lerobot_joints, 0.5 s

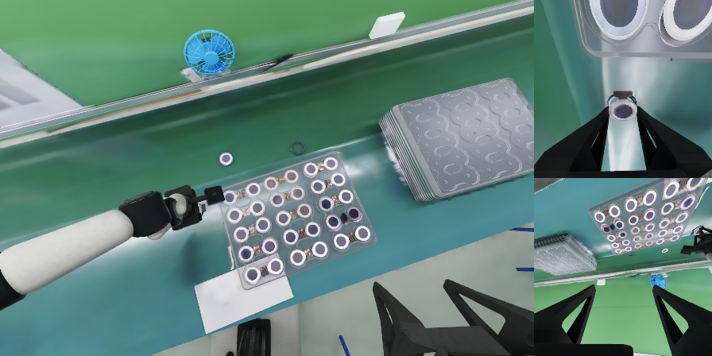R joints 52 83 116 -136 25 -68 -91, 277 -243 321, 56 3 -83, -3 100 2, 90. L joints -65 35 -87 -89 37 54 -27, 405 158 7, -1 1 -100, -94 -34 0, 41. Camera 348 -59 589, 26 0 -97, 0 -100 0
{"right_j1.pos": 52.0, "right_j2.pos": 83.1, "right_j3.pos": 116.0, "right_j4.pos": -136.1, "right_j5.pos": 24.9, "right_j6.pos": -67.6, "right_j7.pos": -90.9, "right_grip.pos": 99, "left_j1.pos": -65.2, "left_j2.pos": 35.2, "left_j3.pos": -87.3, "left_j4.pos": -89.0, "left_j5.pos": 36.8, "left_j6.pos": 53.8, "left_j7.pos": -27.2, "left_grip.pos": 46}

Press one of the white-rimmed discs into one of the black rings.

{"right_j1.pos": 52.0, "right_j2.pos": 83.1, "right_j3.pos": 116.0, "right_j4.pos": -136.1, "right_j5.pos": 24.9, "right_j6.pos": -67.6, "right_j7.pos": -90.9, "right_grip.pos": 99, "left_j1.pos": -64.9, "left_j2.pos": 35.0, "left_j3.pos": -87.2, "left_j4.pos": -88.4, "left_j5.pos": 36.6, "left_j6.pos": 53.1, "left_j7.pos": -27.3, "left_grip.pos": 60}
